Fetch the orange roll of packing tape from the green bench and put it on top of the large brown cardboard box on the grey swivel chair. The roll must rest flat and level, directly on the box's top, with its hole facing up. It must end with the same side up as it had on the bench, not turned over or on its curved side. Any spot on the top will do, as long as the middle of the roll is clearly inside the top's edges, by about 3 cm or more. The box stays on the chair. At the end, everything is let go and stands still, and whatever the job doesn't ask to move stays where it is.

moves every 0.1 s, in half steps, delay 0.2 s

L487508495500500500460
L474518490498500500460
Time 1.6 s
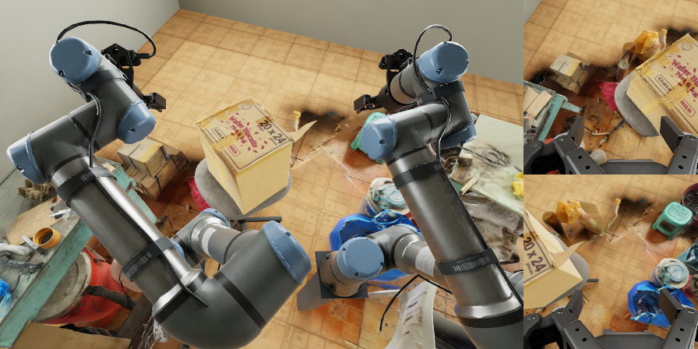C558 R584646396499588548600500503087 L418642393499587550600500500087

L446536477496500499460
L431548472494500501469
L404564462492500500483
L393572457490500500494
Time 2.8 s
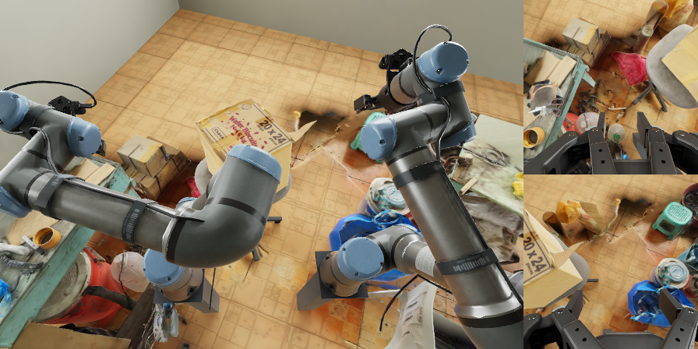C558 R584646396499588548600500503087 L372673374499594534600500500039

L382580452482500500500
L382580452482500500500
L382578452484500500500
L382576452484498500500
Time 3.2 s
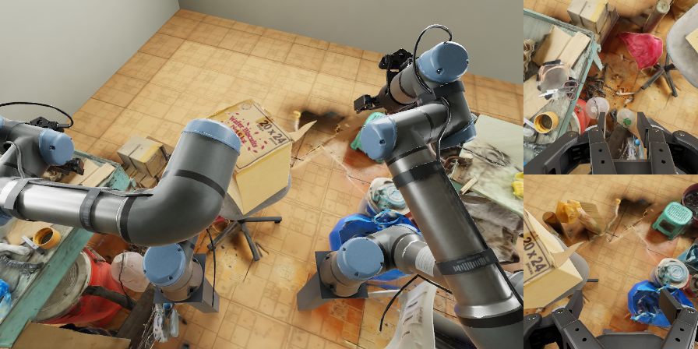C558 R584646396499588548600500503087 L351688366500597524600500501039

L380576452484500500500
L380576452484500500500
L382580452485500501500
L384582453486500499500
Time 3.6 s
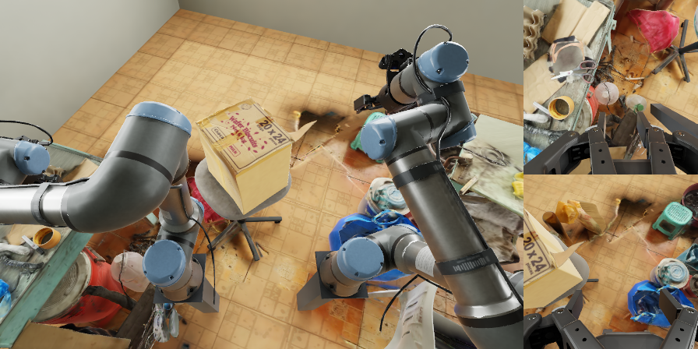C558 R584646396499588548600500503087 L329702357500599513600500501039

L391592455488500499500
L397598458488500499500
L412612463489500502500
L421620470490500500500
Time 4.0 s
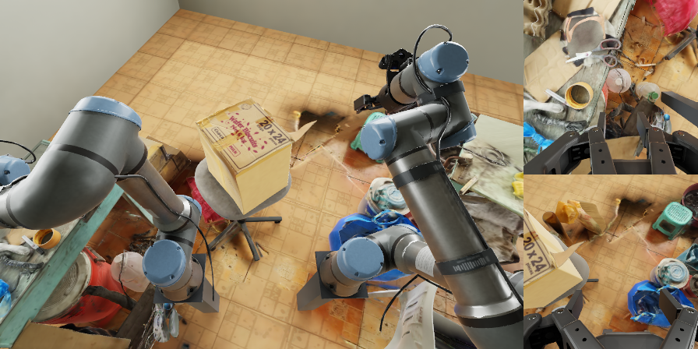C558 R584646396499588548600500503087 L309717349500600505600500501039

L446620477
L460612485
L477592491
L487580493
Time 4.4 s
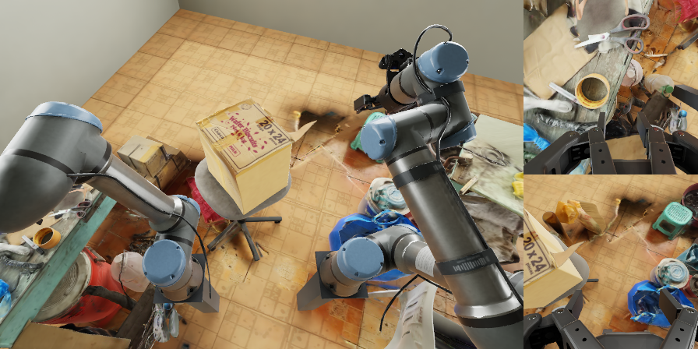C558 R584646396499588548600500503087 L296738344500600500600500501039

L497554497
L498538498
L500518500
L500510500
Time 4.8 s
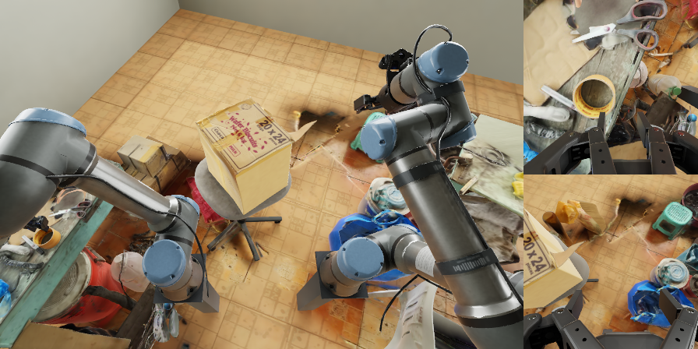C558 R584646396499588548600500503087 L294751343500600500600500501039

hold
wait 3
L496522499
L494542499
L492568498
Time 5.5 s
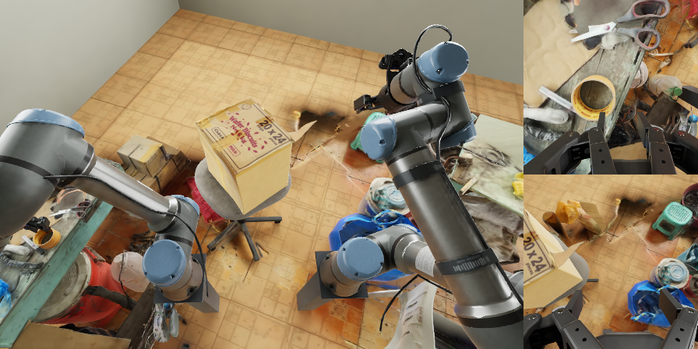C558 R584646396499588548600500503087 L294753343500600500600500501039

L492578498
L494578499
L498568500
L500552500
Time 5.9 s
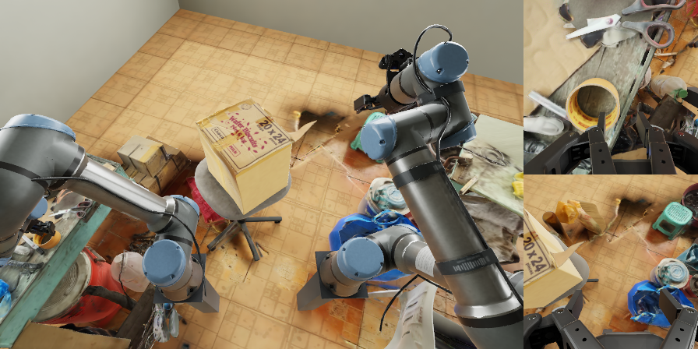C558 R584646396499588548600500503087 L293764343500600500600500501039

L500544500
L500530500
L500524500
L500512500
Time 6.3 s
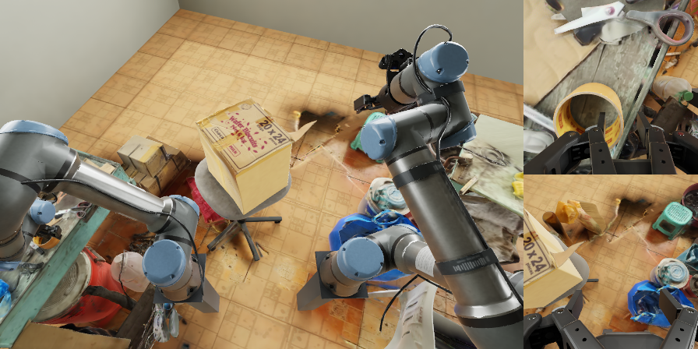C558 R584646396499588548600500503087 L293774343500600500600500501039

L500506500
hold
hold
L500498500500500500460
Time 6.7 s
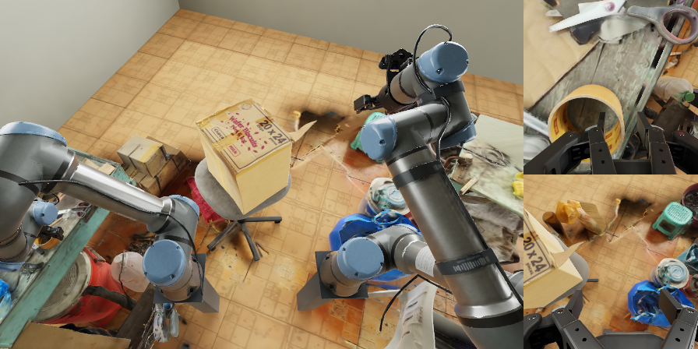C558 R584646396499588548600500503087 L293776343500600500600500501039

L500498500500500500460
L500498500500500500462
L498498500500500500477
L498498500500500500491
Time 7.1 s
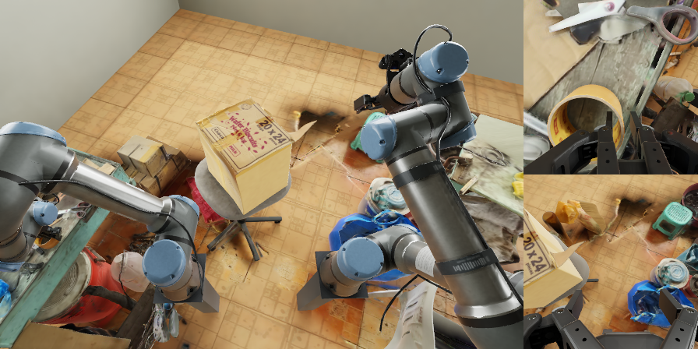C558 R584646396499588548600500503087 L293776343500600500600500501015

L498498500500500502494
L498484500500500502494
L498472500500500502494
L500442500
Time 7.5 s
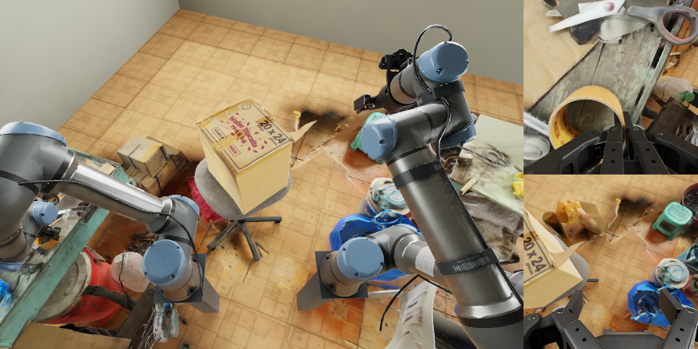C558 R584646396499588548600500503087 L293776343500600500600500501005

L500422500
L500416500
L500426500
L500458500
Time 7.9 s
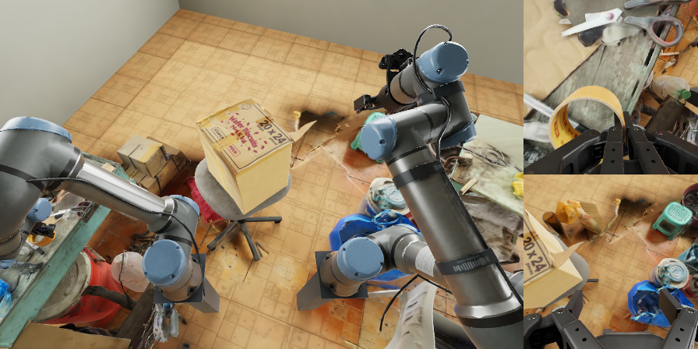C558 R584646396499588548600500503087 L293765343500600499600500501005

L498480500
hold
hold
hold
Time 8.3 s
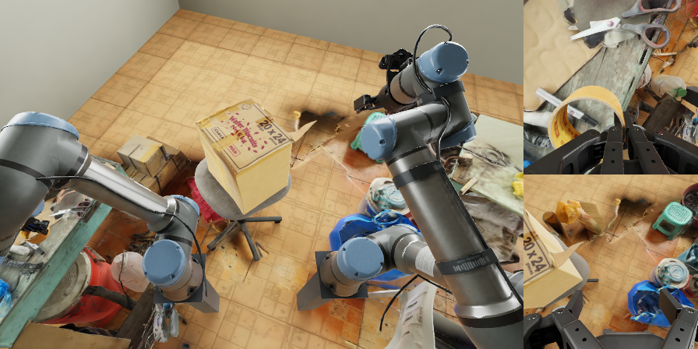C558 R584646396499588548600500503087 L293758343500600499600500501005

hold
L515492507
L528482513
L556460523
L573446531
L599426541
L612418548
L622412550
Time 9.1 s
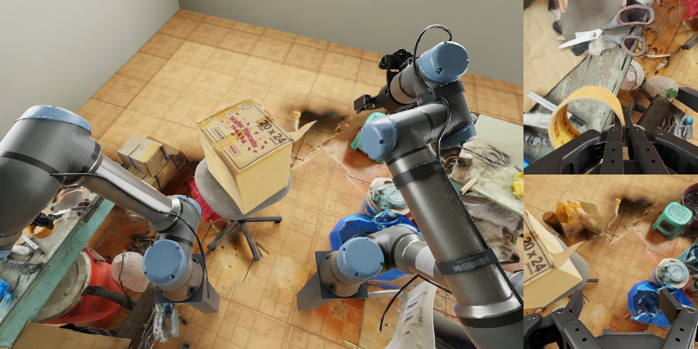C558 R584646396499588548600500503087 L303751347500600499600500501005

L623414553
L623416553
L625418553
L627422554
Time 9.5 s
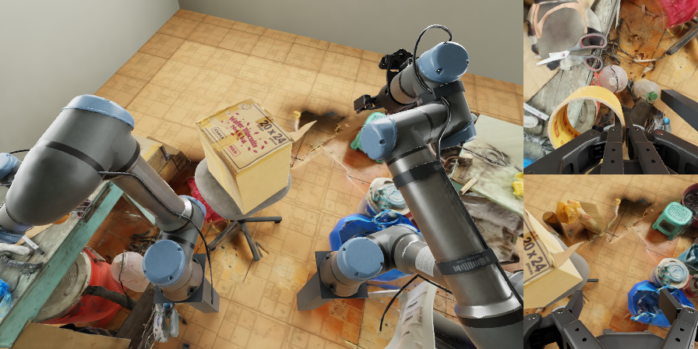C558 R584646396499588548600500503087 L324736356500600499600500501005

L630424552
L631428555
L631430555
L633436555
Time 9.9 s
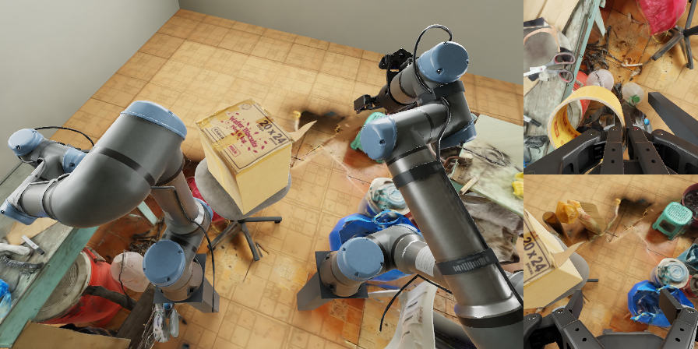C558 R584646396499588548600500503087 L347721365500600499600500501005

L635438556
L637442556
L637442556
L637446558
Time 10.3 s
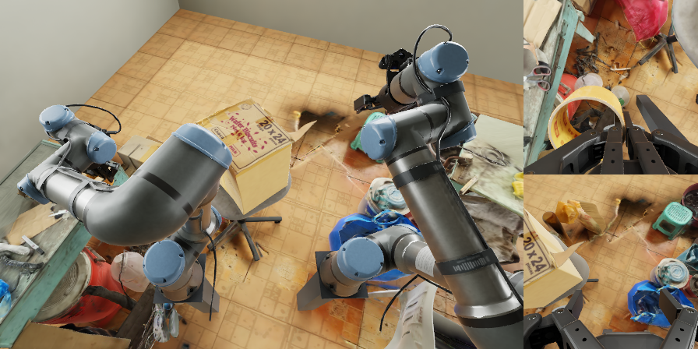C558 R584646396499588548600500503087 L371710375500600499600500501005

L637450558
L638454558
L641456557
L642462559
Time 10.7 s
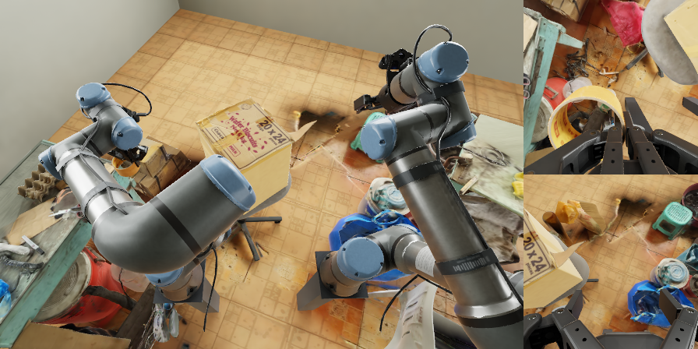C558 R584646396499588548600500503087 L395700386500600499600500501005

L642466559
L642472559
L644472560
L644474560
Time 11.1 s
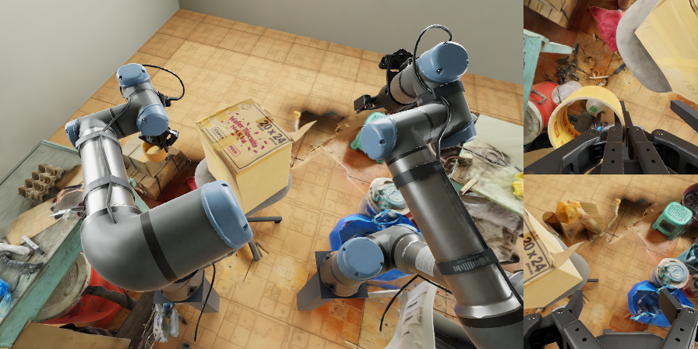C558 R584646396499588548600500503087 L421694396500600499600500501005

L644472560
L642474559
L644476560
L644488560
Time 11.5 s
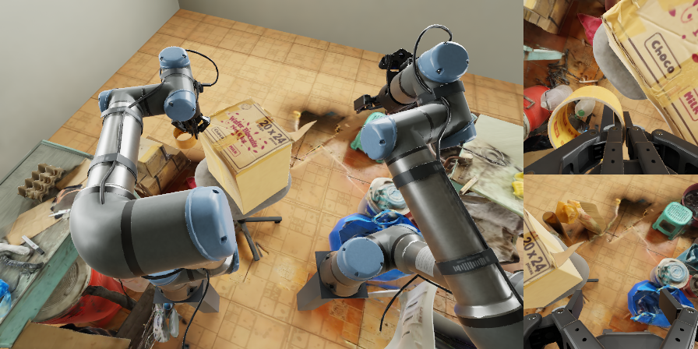C558 R584646396499588548600500503087 L447689407500600499600500501005

L647496558
L632514553
L620524550
L593536540
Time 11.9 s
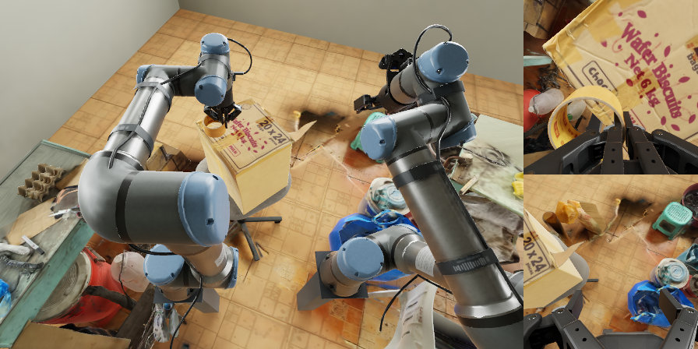C558 R584646396499588548600500503087 L472686418499600499600501501005

L580536535
L558534524
L549530519
L532524511
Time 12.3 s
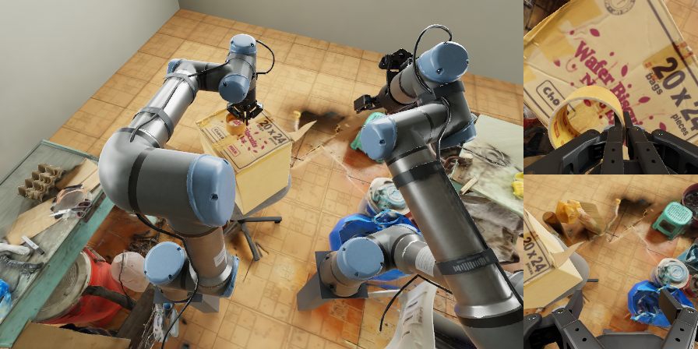C558 R584646396499588548600500503087 L489692425499600499600501501005

L524518510
L513510505
L507504504
hold
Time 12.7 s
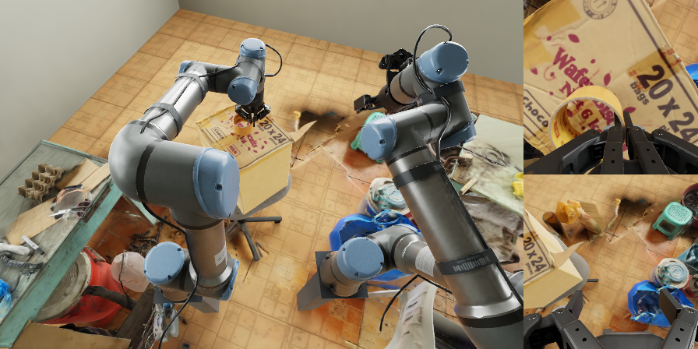C558 R584646396499588548600500503087 L495696427499600499600501501005

hold
L502510500
L502520500
L500526500
L500526498
L500520498
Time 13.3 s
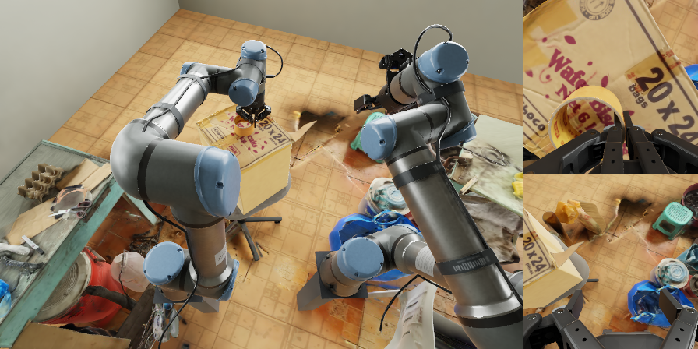C558 R584646396499588548600500503087 L495698427499600499600501501005

L500518498
L500510498
L500506498
hold
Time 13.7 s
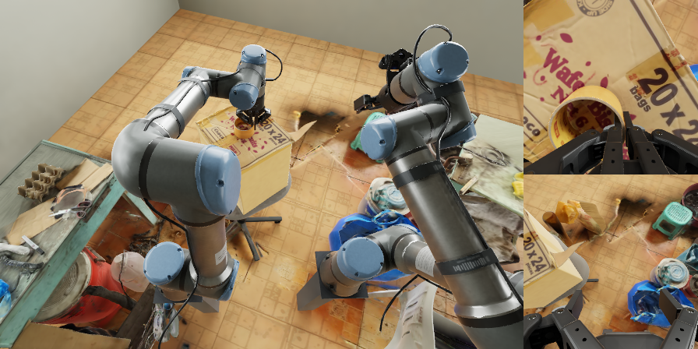C558 R584646396499588548600500503087 L495701427499600499600501501005

hold
L500502500500500500526
L500500500500500500526
L500500500500500500526
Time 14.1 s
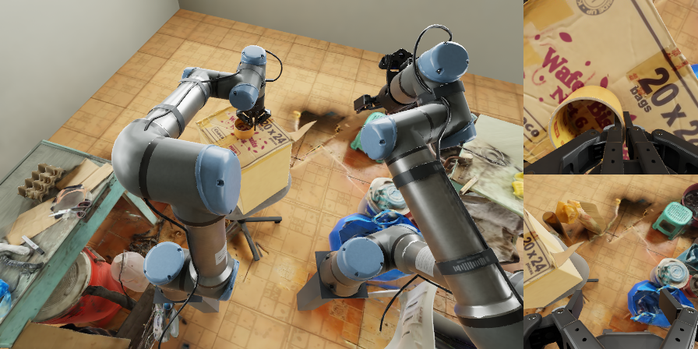C558 R584646396499588548600500503087 L495702427499600499600501501005

L500500500500500500515
L500488500
L500474500
L500440500
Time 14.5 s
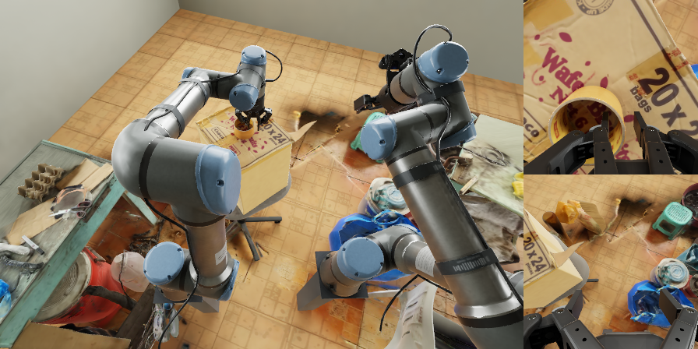C558 R584646396499588548600500503087 L495702427499600499600501501031

L502414502
L502398502
L500398500
L500416500
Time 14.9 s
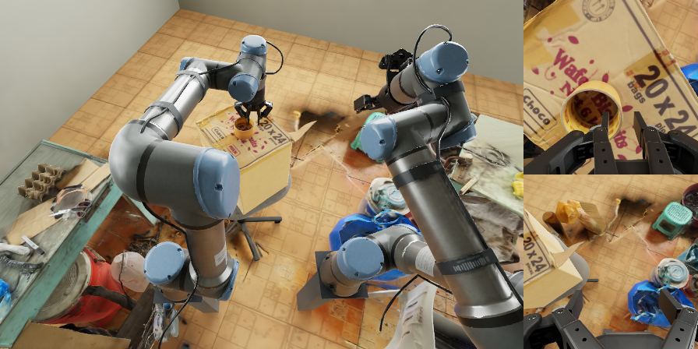C558 R584646396499588548600500503087 L495692427499600499600501501031

L500432500
L500466502
L500482500
L500496500
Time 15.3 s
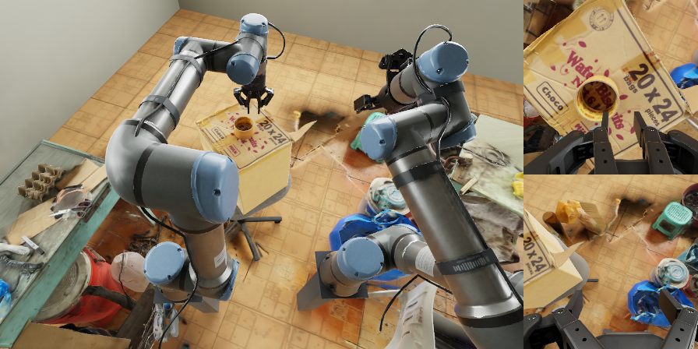C558 R584646396499588548600500503087 L495678427499600499600501501031

L500496500
L500496500
hold
hold
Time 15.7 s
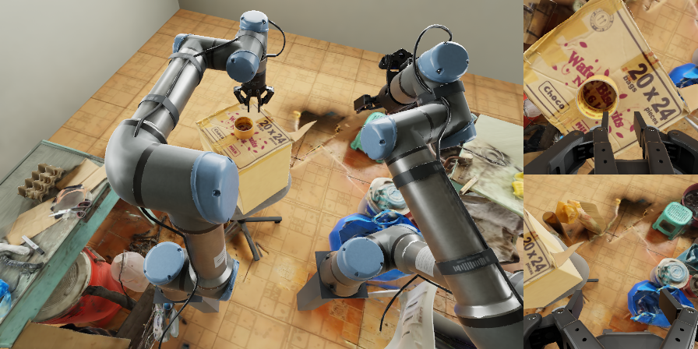C558 R584646396499588548600500503087 L495677427499600499600501501031

hold
hold
hold
hold
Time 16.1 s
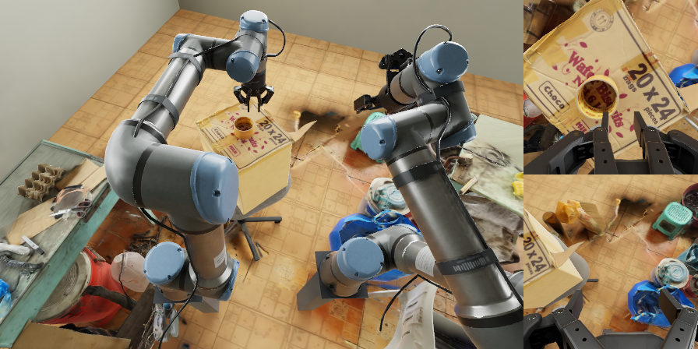C558 R584646396499588548600500503087 L495677427499600499600501501031

hold
hold
hold
hold
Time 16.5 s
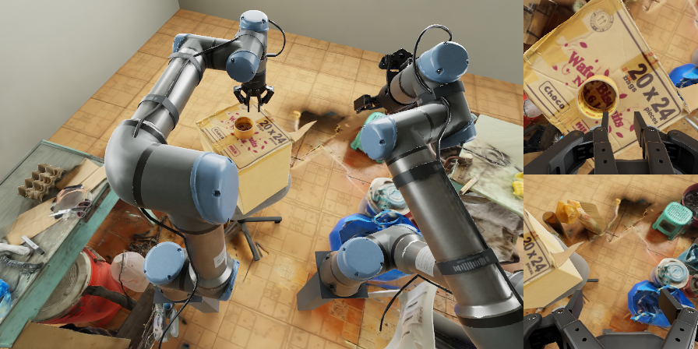C558 R584646396499588548600500503087 L495677427499600499600501501031

done
